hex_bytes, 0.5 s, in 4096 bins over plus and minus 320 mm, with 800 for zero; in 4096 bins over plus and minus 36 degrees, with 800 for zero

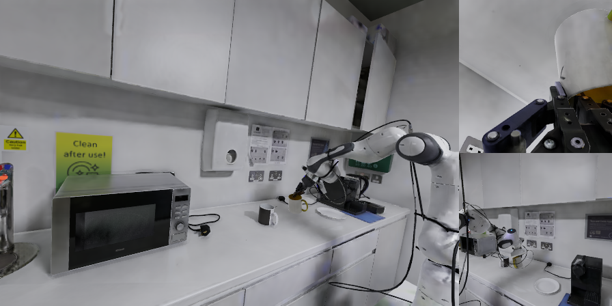R 459 342 1169, -43 84 33, -27 23 -93, 9. Camera 489, 1 9 100, 99 -10 0

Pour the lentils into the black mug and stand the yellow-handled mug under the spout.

6D084087975E834622FFF
